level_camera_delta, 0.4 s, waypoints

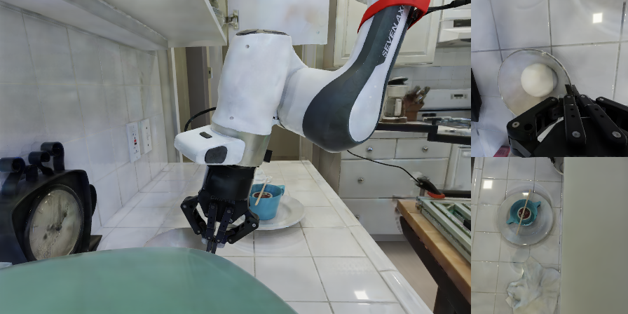R -48 265 397, -25 97 5, 96 26 -11, 4. Camera 322, -1 25 97, 100 3 0

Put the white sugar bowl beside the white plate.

R538463505500508500496
